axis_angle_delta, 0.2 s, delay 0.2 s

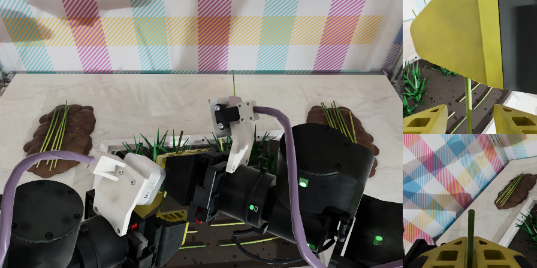R 213 40 271, 50 86 -13, 66 -47 -58, 3. L 183 40 215, 64 -66 -40, -68 -73 11, 39. Camera -30 -1 585, 68 -1 -73, -1 -100 0

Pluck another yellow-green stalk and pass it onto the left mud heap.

right position: 0.0 0.0 0.0; gripper: 0.0
left position: 0.1 0.0 0.0; rotation: -0.96 0.16 -0.24 0.2; gripper: 1.3
